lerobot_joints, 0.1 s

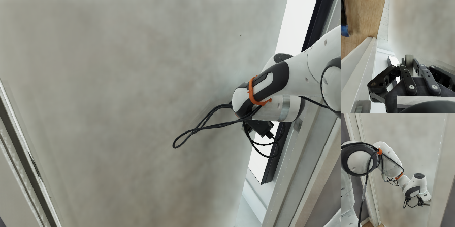R joints -12 6 -8 -141 14 163 48, 514 -196 916, 28 -6 -96, 95 19 26, 27. Camera -70 487 1743, 63 -40 -67, -53 -85 0
{"j1.pos": -12.5, "j2.pos": 6.4, "j3.pos": -7.8, "j4.pos": -141.4, "j5.pos": 13.6, "j6.pos": 163.2, "j7.pos": 47.5, "grip.pos": 31}

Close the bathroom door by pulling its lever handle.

{"j1.pos": -12.2, "j2.pos": 2.9, "j3.pos": -11.4, "j4.pos": -150.9, "j5.pos": 4.9, "j6.pos": 167.5, "j7.pos": 54.8, "grip.pos": 0}
